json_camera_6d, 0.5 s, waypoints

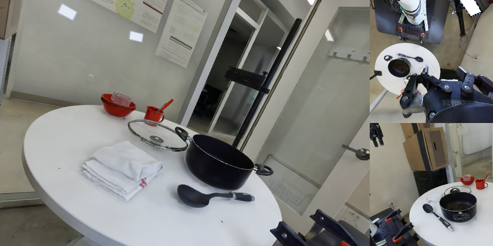R 227 -226 218, -47 87 14, -58 -18 -79, 87. Camera 315, 38 -89 -24
{"arm": {"position": [0.227, -0.226, 0.218], "rotation": [0.665, 0.452, -0.595, -0.583, -0.185, -0.791], "gripper": 0.087}}

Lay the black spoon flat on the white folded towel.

{"arm": {"position": [0.204, -0.145, 0.286], "rotation": [0.825, 0.423, -0.374, -0.423, 0.024, -0.906], "gripper": 0.036}}
